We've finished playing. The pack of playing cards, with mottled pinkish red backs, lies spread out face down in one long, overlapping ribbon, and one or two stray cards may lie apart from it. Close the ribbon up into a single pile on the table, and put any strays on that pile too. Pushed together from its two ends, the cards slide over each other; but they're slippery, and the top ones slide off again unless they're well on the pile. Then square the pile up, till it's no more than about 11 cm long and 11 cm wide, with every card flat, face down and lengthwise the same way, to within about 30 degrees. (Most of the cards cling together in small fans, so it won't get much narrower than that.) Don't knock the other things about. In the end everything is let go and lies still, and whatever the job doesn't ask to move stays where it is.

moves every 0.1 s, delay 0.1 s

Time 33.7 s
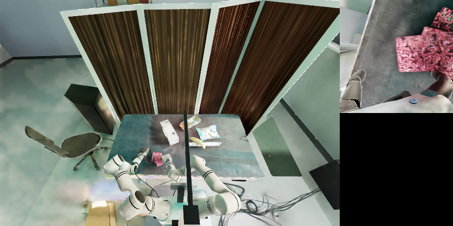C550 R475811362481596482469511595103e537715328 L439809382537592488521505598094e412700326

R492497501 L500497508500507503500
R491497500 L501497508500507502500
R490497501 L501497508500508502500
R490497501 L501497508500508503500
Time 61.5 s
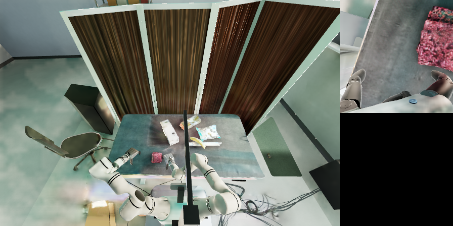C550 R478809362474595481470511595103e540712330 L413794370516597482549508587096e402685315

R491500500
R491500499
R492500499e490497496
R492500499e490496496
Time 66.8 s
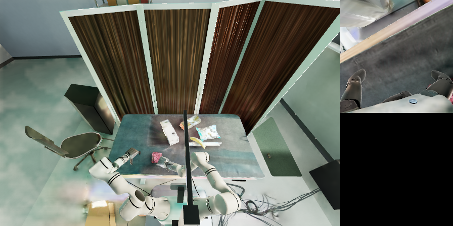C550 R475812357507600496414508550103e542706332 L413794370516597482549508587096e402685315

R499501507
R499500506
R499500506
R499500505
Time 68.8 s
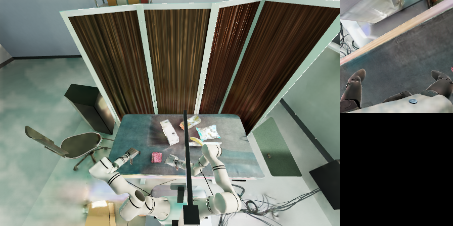C550 R496796354507600496414508550103e559691336 L413794370516597482549508587096e402685315

R513495502
R511496502
R508497502
R508498502
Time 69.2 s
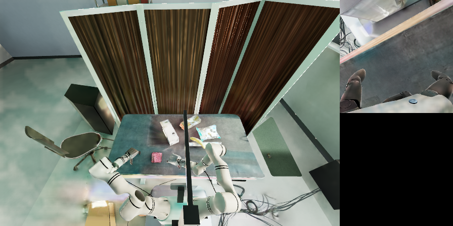C550 R500795354507600496414508550103e564689336 L413794370516597482549508587096e402685315

R507498501
R507497501
R507497501
R505499501
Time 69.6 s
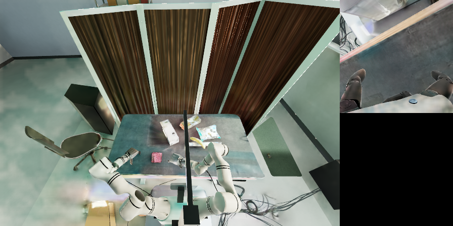C550 R503794355507600496414508550103e566688336 L413794370516597482549508587096e402685315

hold
hold
hold
hold
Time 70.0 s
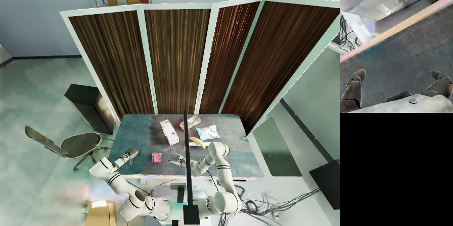C550 R504794354507600496414508550103e567687336 L413794370516597482549508587096e402685315

hold
hold
hold
hold
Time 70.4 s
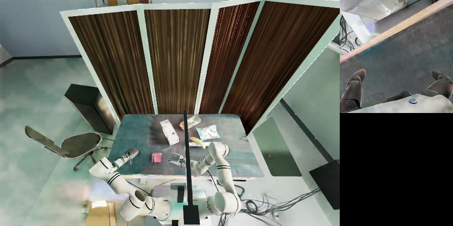C550 R504794354507600496414508550103e567687336 L413794370516597482549508587096e402685315

hold
hold
hold
hold
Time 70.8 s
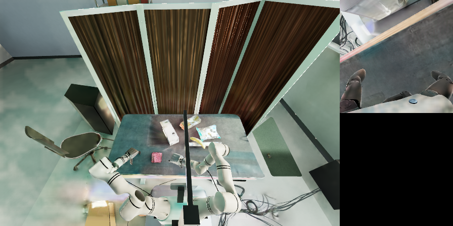C550 R504794354507600496414508550103e567687336 L413794370516597482549508587096e402685315

hold
hold
hold
hold
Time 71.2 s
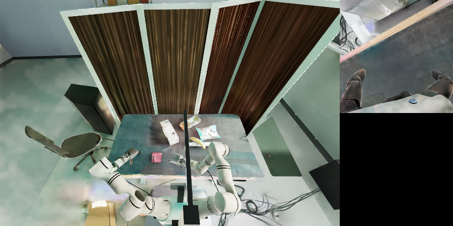C550 R504794355507600496414508550103e567687336 L413794370516597482549508587096e402685315

done
